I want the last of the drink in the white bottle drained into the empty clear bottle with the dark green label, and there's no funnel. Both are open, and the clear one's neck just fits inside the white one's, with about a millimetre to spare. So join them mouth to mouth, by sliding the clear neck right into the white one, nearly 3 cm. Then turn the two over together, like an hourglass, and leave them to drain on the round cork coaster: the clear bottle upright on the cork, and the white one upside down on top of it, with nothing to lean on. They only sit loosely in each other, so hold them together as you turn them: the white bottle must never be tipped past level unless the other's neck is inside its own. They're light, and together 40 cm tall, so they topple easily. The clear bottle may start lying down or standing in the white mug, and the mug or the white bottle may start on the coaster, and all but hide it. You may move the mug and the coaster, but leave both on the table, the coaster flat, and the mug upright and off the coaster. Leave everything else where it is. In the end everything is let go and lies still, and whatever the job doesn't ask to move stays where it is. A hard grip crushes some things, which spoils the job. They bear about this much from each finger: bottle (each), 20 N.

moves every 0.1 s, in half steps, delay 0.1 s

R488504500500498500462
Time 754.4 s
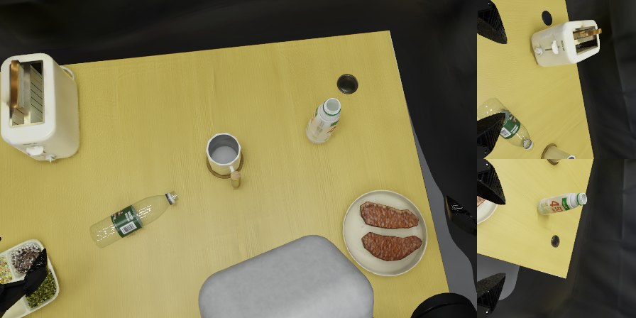C576 R614726297462559571588499548093e592707184 L392729268519560578597500476092e442708165

R476508500500498500462
R441516503502492502468
R414522505504488503484e488480462
R390530507504486503500e491472454
R376536501501482504500
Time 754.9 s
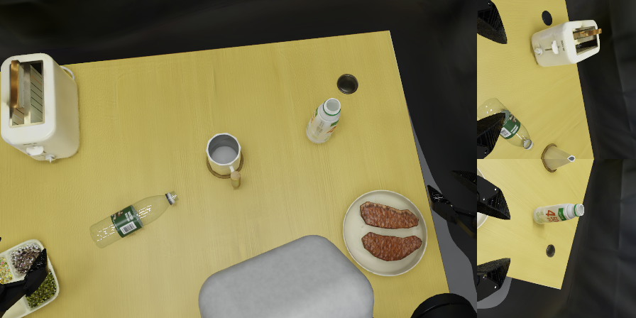C576 R602730299458557571585498552055e590706180 L392729268519560578597500476092e442708165

R364534503503480507500
R368534506505482505500e502480476
R366532503505482505500e519476479
R365536493501480506500
R364534491501480506500
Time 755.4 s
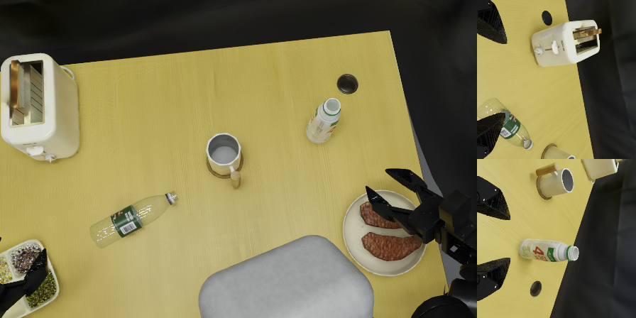C576 R570738300446552566577498564055e589701174 L392729268519560578597500476092e442708165

R366534489503482507500e526492502
R367536485503484507500e538492506
R368540477499482504500
R370536478499484504500
R373532482503486507500
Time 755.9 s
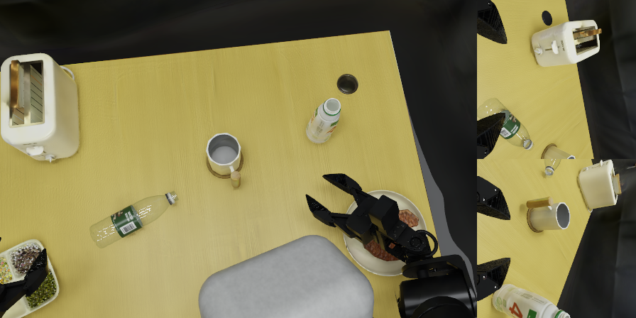C576 R538747298436549559567499574055e593701176 L392729268519560578597500476092e442708165

R385530484503486507500e525516534
R401530487499488504500e530518541
R424526492500490502500
R437522500502494502500
R461516506e508516530
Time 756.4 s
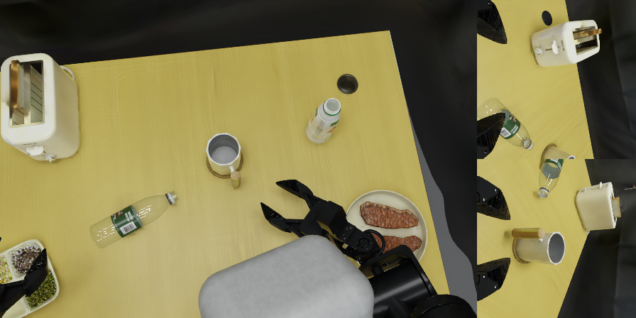C576 R516753295429546554561500580055e595706182 L392729268519560578597500476092e442708165

R474508508e518510529
R489506504
R496502501
hold
hold
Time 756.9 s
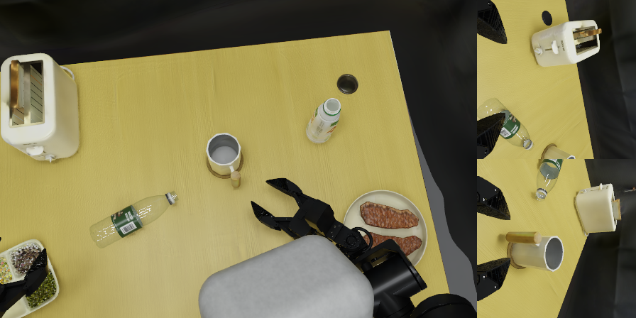C576 R510756297429545553560499580055e595708188 L392729268519560578597500476092e442708165

hold
R489504504
R478508511
R456518525500502502500
R440526537500504502500e472534550
R442526535e481530556
R451522531
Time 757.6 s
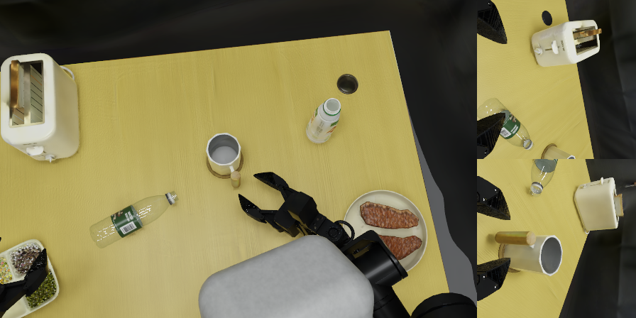C576 R502760302430545555561500579055e591713194 L392729268519560578597500476092e442708165

R464520525
R471516520
R482510513e507508531
R486504510e517504531
R493502505
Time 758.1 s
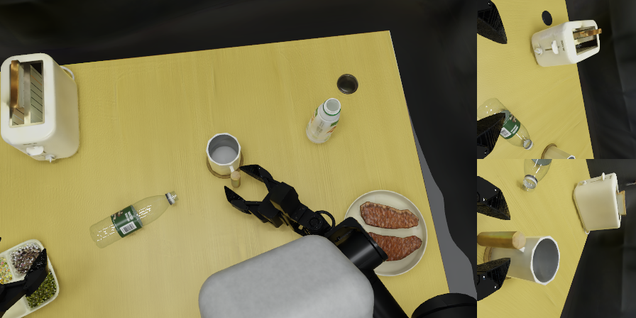C576 R494764307429545555561500579055e588717202 L392729268519560578597500476092e442708165

R496502499
hold
hold
hold
R498500500500500500460
R500500500500500500460
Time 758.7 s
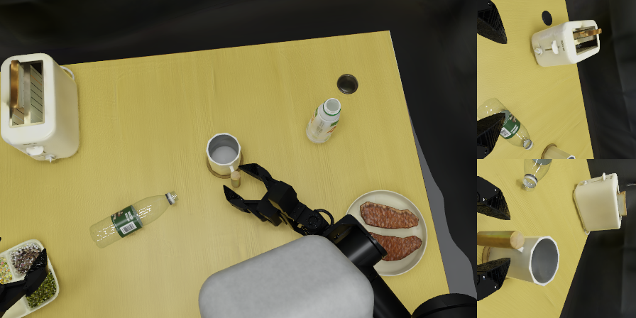C576 R494764308429545555561500579051e590717204 L392729268519560578597500476092e442708165

R500500500500500500460
R500500500500500500472
R500500500500500500477
R500500500500500500477
R500500500500500500477
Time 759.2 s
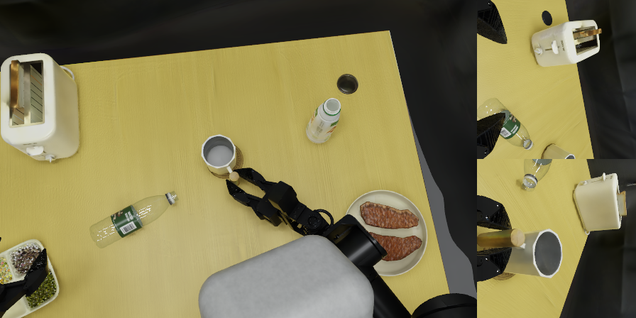C576 R494764308429545555561500579023e590717204 L392729268519560578597500476092e442708165

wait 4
R500494500
R500488500
R504474511500504500490
R511462522502508500490
R523464548502514500490e507502519
R535476564502516500490e508504530
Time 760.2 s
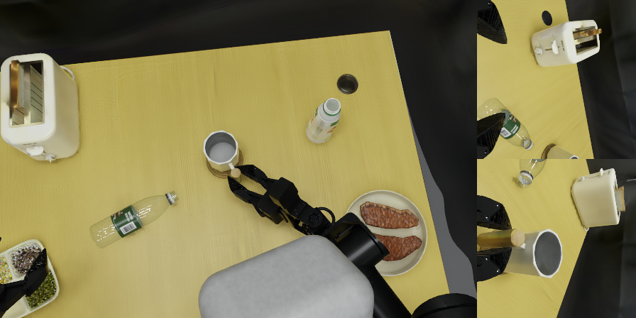C576 R495761309431546556563500578023e589717204 L392729268519560578597500476092e442708165

R541486577504516501490
R543492577502518500490
R541502573502518500490
R536502568502518500490e499506534
R527516551502514500490e506502529
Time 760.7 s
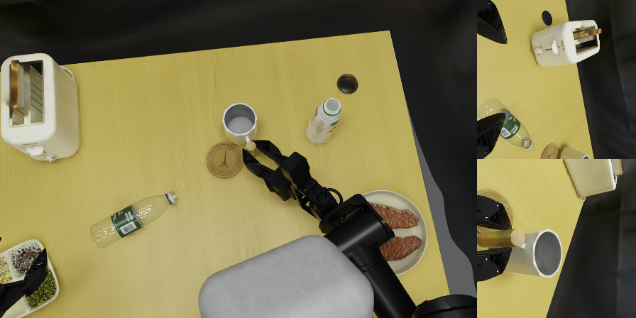C576 R504760325440546565574500568023e588719210 L392729268519560578597500476092e442708165

R517522535502508500490
R506524513
R501514506
R499504506e514498514
R499502506e520496515
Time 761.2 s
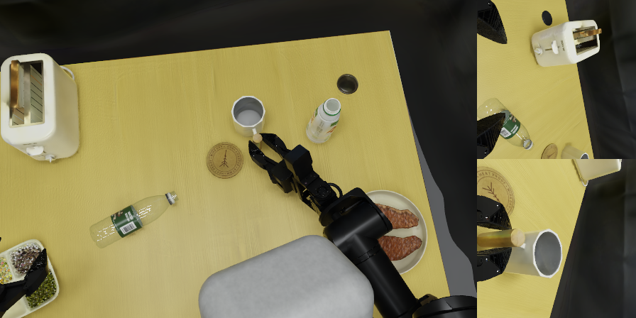C576 R509766332445546570578500562023e588719214 L392729268519560578597500476092e442708165

hold
hold
hold
hold
R500498500500500500540
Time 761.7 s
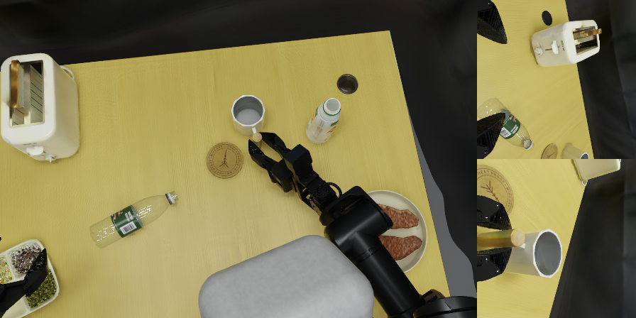C576 R509766333445545570578500562023e590719216 L392729268519560578597500476092e442708165

R500498500500500500540
R498498500500500500540
R498500500500500500530
R500500500500500500516
R500500500500500500508
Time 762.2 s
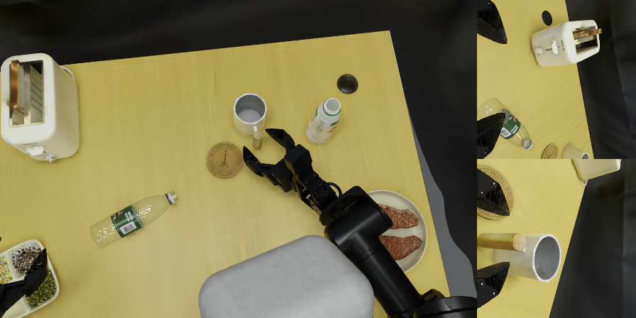C576 R508766333445545570578500562069e590719216 L392729268519560578597500476092e442708165

hold
hold
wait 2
R505496495 L508508503498502502500
R508492489 L513514506495506505500
R522486475 L525540510488514510500
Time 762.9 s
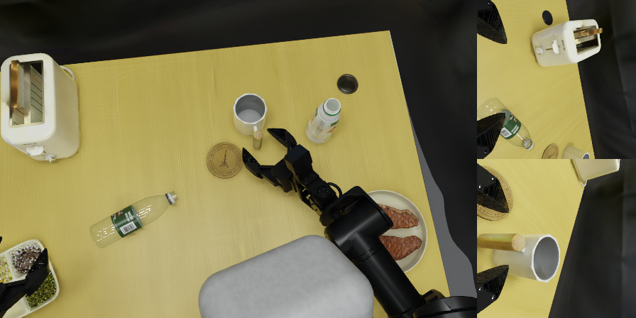C576 R509765332444545570578500562074e591718215 L392730268519561577597501475092e441707165

R532480464 L531562511482520513500e460468472
R544476454504508501500 L539586512475526516500e442458471
R550474449506514501500 L540602506471530520500
R553490456510524502500e514474423 L545604509467532519500
R555498474516532502500 L547598511465532517500
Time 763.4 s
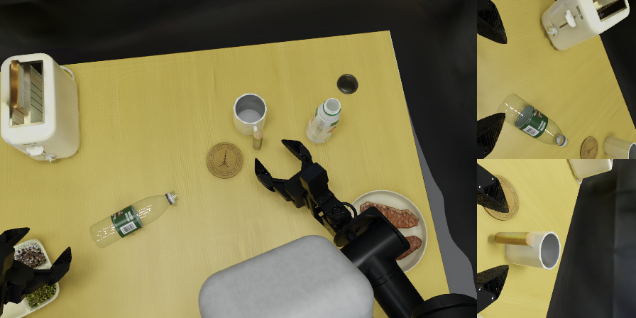C576 R518758324450541576583498556074e596714203 L399748271521577560590509456092e430701162

R550512475516534504500 L552582518467534519500
R548518477516536504500 L555570523467536519500
R547520481517538505500 L562546530465536517500
R545518485517538505500e474502486 L566530532465534517500
R547518487516536504500e479508503 L571504539469534515500
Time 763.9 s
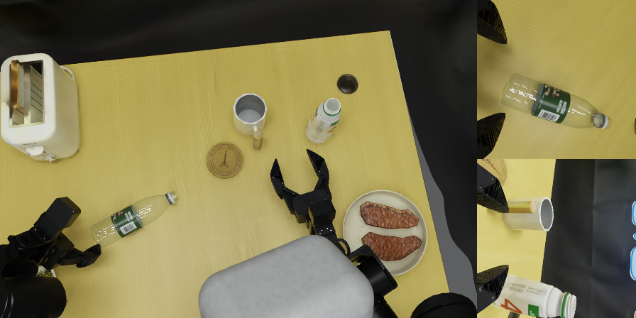C576 R530757321474525593596494528074e590712190 L410765275521593530575505434092e409696175

R542512492517534505500 L573490540470532513500
R540508500517536505500 L570474545474530514500
R540510504517536505500e466522535 L568466547475528514500
R536506514516530504500e484524550 L560466542478522511500
R527504520512522502500 L555470537480520509500
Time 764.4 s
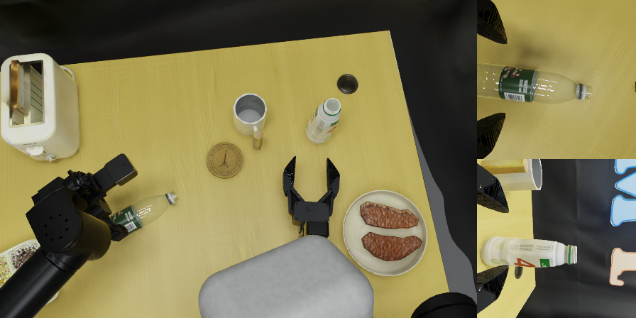C576 R543759320508508599600497493074e581715193 L428762284514599500556492417092e394690213

R520500527510518502500 L544486529487516508500
R516500529508514501500e496516550 L535498522489512506500
R512500524504508501500e517510549 L519508509491508503500e507480546
R501498518 L507512505e500482526
R497500508 L498506502
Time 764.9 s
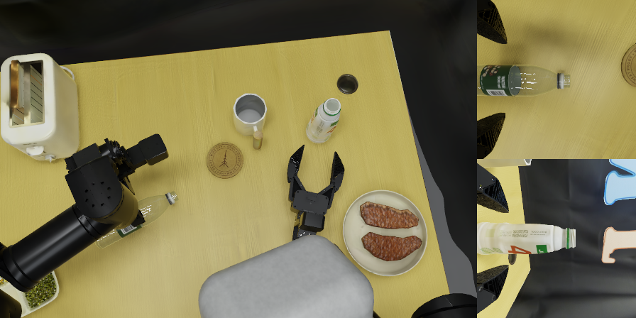C576 R549759326522501597597500478074e579719205 L438759290508599486546484413092e397686235

hold
hold
hold
hold
R504502513500500500506 L503510494504500503488
R508502526500500500506 L504520490509500505488
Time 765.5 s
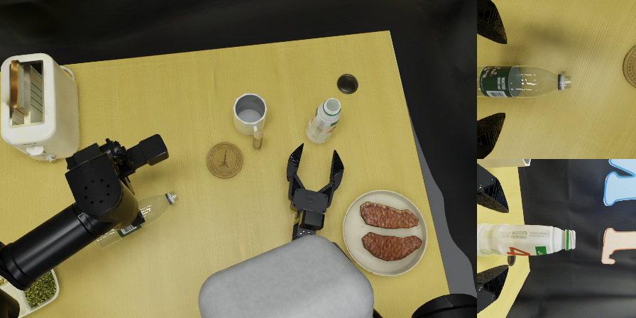C576 R549759327522501598598500478074e580719207 L438760290507599486546485412092e397686235

R514500551 L509542481517500511490
R520498570e516506567 L512560478524498514495
R520494570e519504572 L516570476513500506500
R510492564 L513572480
R507498548 L501556496
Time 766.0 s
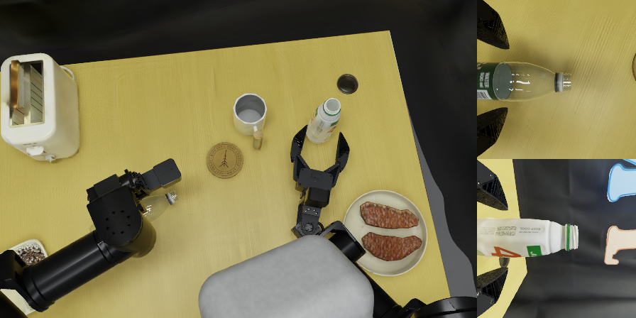C576 R552759340522501598598500478080e582720217 L439772287499600501547501412081e400694229

R508498540 L501546496
R508498526e509498536 L500530498
R505498517e513498532 L501520496
R499498508 L500510498
R497498504 L502504498e507510491
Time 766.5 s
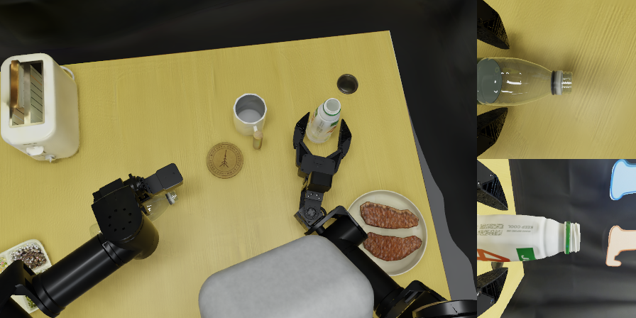C576 R554759347522501598598500478080e584720224 L439781287499600500547501412081e404699225

Le507510493
hold
hold
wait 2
R500500500502502500495 L500500500500500500495
R500500500502502500495 L500500500500500500495
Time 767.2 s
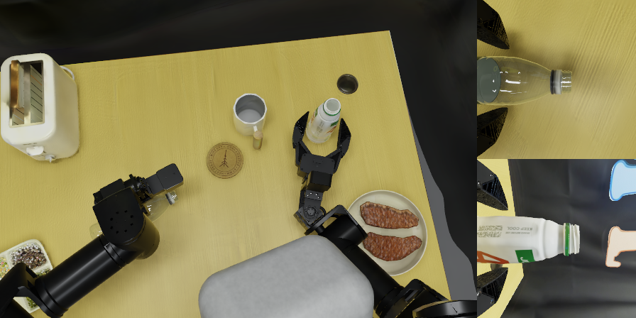C576 R554759348522500598598500478079e583720225 L439781287500600500547500412080e404700224

R496500499500500500490 L500500500500500500490
R498498500500500500490 L500500500500500500490
R500500498500500500490 L500500500500500500490
R500502498500500500490 L500500500500500500490
R500502498500500500490 L500500500500500500490
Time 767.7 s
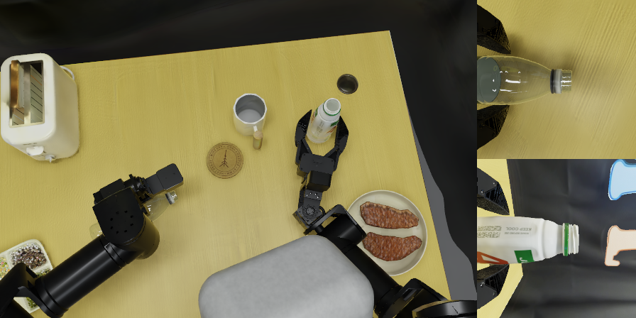C576 R553759348523500597597500477068e583720225 L439781287500600500547500412068e405700224

R500500500500500500490 L500500500500500500490
R500500500500500500490 L500500500500500500490
R500500500500500500495 L500500500500500500490
R500500500500500500495 L500500500500500500490
R500500500500500500495 L500500500500500500495
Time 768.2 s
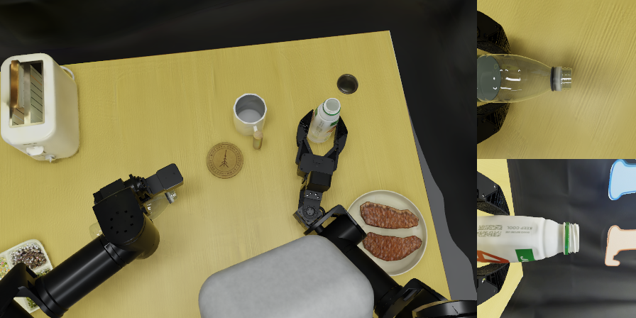C576 R554759348523500597597500477062e583720225 L439781287500600500547500412060e405700224

R500500500500500500505 L500500500500500500495
R500492500 L500490500500500500495
R500484500 L500480500500500500505
R502466500501500492500 L499454508508506501500
R504454501502500486500 L500434516514510504500
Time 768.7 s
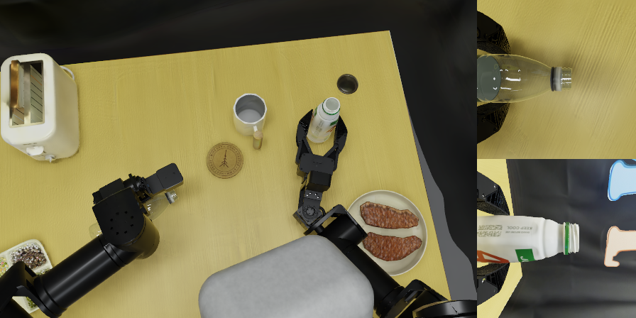C576 R553758348522500597597500478062e584720225 L440780287500600500547500412059e404699225

R502460498506500473500 L511434546527516506500
R503474496508500459500e524492514 L523442576539522510500e507508495
R499490496507498453500e521494519 L535450588537524512500e523522508
R496492499507498453500 L545462588532524513500
R492498499505498452500 L550460595530522515500
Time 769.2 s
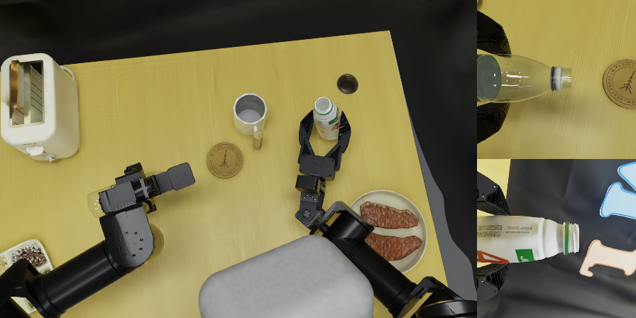C576 R554751346520488597592469477062e590719226 L444763303493596528530529409059e404698227

R490498500503500452500 L556458596528520516500
R488500502503500452500 L562452595527520518500e551522548
R481500503503498452500 L565448589526520518500e558522545
R477500505501498452500 L573448580520518517500
R473500504501500452500 L575442578520516517500
